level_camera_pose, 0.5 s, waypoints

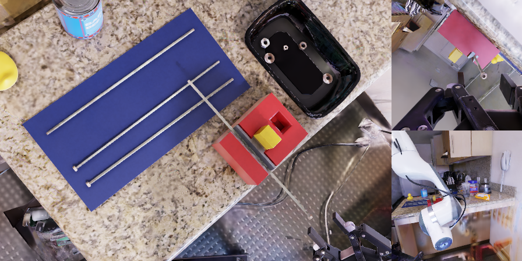R 362 661 -94, -67 1 74, -56 65 -51, 50. Camera 708, 19 98 11, 98 -19 0
R590665226433501574444565449050

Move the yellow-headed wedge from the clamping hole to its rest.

R591655225434524571533594499056
